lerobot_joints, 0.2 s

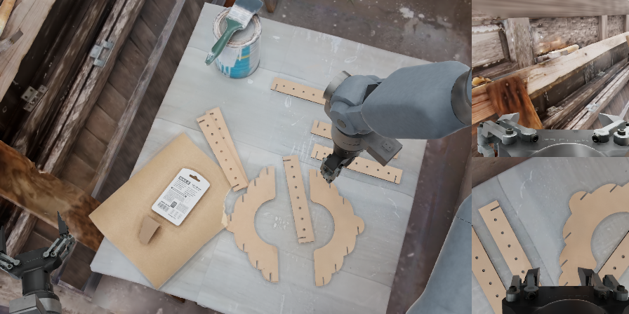R joints 66 47 -145 99 -59 36 2, 383 -390 59, -4 -1 -100, -31 95 1, 52. L joints 75 -79 -31 -114 -8 24 6, 540 206 140, 95 -15 -28, -17 -99 -3, 103. Camera 91 -7 1215, 34 -17 -93, -44 -90 0
{"right_j1.pos": 66.2, "right_j2.pos": 46.9, "right_j3.pos": -144.8, "right_j4.pos": 98.9, "right_j5.pos": -58.5, "right_j6.pos": 35.9, "right_j7.pos": 2.0, "right_grip.pos": 50, "left_j1.pos": 74.7, "left_j2.pos": -79.0, "left_j3.pos": -31.0, "left_j4.pos": -114.3, "left_j5.pos": -8.0, "left_j6.pos": 23.8, "left_j7.pos": 6.2, "left_grip.pos": 100}

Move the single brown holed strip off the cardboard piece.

{"right_j1.pos": 67.6, "right_j2.pos": 49.6, "right_j3.pos": -145.1, "right_j4.pos": 104.5, "right_j5.pos": -37.1, "right_j6.pos": 31.0, "right_j7.pos": -10.9, "right_grip.pos": 52, "left_j1.pos": 74.7, "left_j2.pos": -79.0, "left_j3.pos": -31.0, "left_j4.pos": -114.3, "left_j5.pos": -8.0, "left_j6.pos": 23.8, "left_j7.pos": 6.2, "left_grip.pos": 100}
